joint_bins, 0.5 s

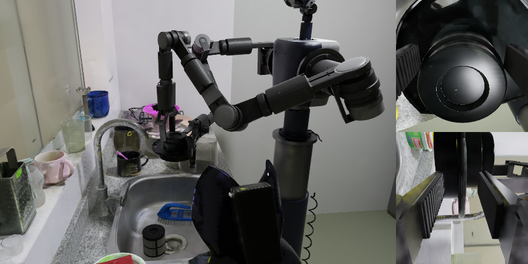R joints -3 96 -55 -101 -48 71 57, 473 58 396, 47 88 3, -1 -3 100, 31. L joints -151 -108 125 -75 -31 131 -29, 544 148 434, 0 -1 -100, -42 -91 1, 72. Camera 545 1217 839, -10 -93 -34, -99 10 0

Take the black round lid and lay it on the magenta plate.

129 129 128 128 128 128 128 81 128 128 128 128 128 128 128 187
